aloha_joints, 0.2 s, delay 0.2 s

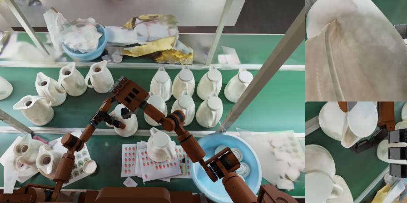R joints 140 -101 -125 -62 51 23 -41, 531 113 255, -3 -10 -99, -100 4 3, 89, tips -132 -40 141, -193 -141 128, -171 -172 123, -145 -197 111. L joints -92 -77 -83 78 46 29 65, 519 140 128, -49 -76 -42, 76 -14 -63, 65, tips -124 16 151, -174 141 116, -148 168 117, -114 185 102. Camera 27 -47 1271, 47 2 -88, 1 -100 -2
[-1.613, -1.337, -1.454, 1.357, 0.797, 0.511, 1.127, 0.54, -0.124, 0.016, 0.151, -0.174, 0.141, 0.116, -0.148, 0.168, 0.117, -0.114, 0.185, 0.102, 2.451, -1.759, -2.178, -1.088, 0.893, 0.402, -0.722, 0.78, -0.132, -0.040, 0.141, -0.193, -0.141, 0.128, -0.171, -0.172, 0.123, -0.145, -0.197, 0.111]

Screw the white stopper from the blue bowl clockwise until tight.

[-1.613, -1.337, -1.454, 1.357, 0.797, 0.511, 1.127, 0.45, -0.124, 0.015, 0.151, -0.174, 0.141, 0.116, -0.148, 0.168, 0.117, -0.114, 0.185, 0.102, 2.471, -1.744, -2.201, -1.100, 0.887, 0.399, -0.671, 0.78, -0.132, -0.041, 0.141, -0.193, -0.141, 0.128, -0.171, -0.172, 0.123, -0.146, -0.198, 0.111]
